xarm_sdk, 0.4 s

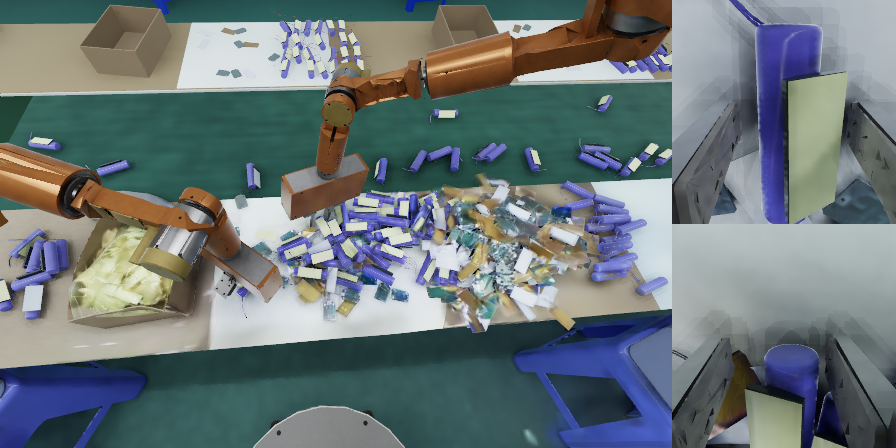R 636 -21 20, -5 12 -99, 39 -91 -13, 32. L 507 122 17, 0 0 -100, 64 77 0, 36. Base. Head -6 62. Camera 296 -5 623, 47 -8 -88, -9 -100 4
right.set_servo_cartesian([636.0, -21.0, 20.0, -172.7, 0.0, 22.9])
right.set_gripper_position(319)
left.set_servo_cartesian([507.2, 122.3, 17.2, 179.8, 0.0, 140.2])
left.set_gripper_position(368)
base.move(0.0, 0.0, 0.0)
head.move(-6.0, 61.8)

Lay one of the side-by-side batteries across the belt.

right.set_servo_cartesian([636.2, -20.8, 19.9, -172.7, 0.1, 22.9])
right.set_gripper_position(140)
left.set_servo_cartesian([506.8, 122.4, 16.9, 179.9, 0.0, 140.2])
left.set_gripper_position(155)
head.move(-5.9, 61.8)
